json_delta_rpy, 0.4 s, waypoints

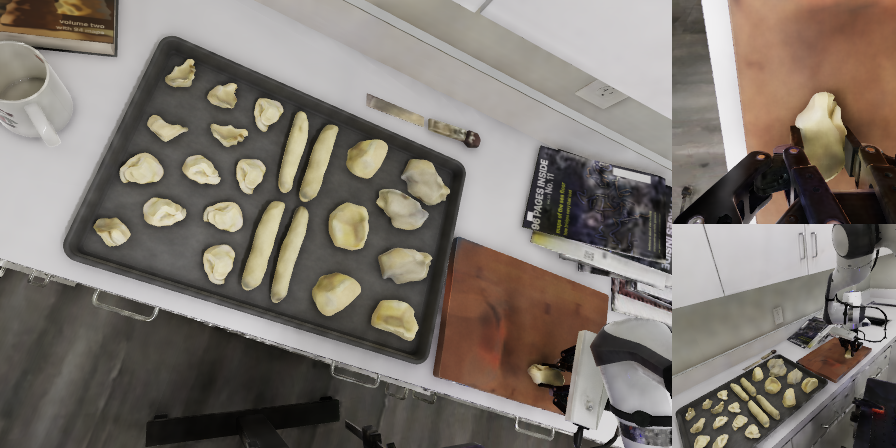R 295 -433 40, 0 0 -100, 91 -41 0, 32. Camera 449 200 724, 19 -32 -93, -7 -95 32

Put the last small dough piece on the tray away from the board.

{"arm": {"position": {"x": -0.7, "y": 2.5, "z": 55.0}, "rotation": {"roll": 0.1, "pitch": 0.2, "yaw": 0.0}, "grip": 0.00}}
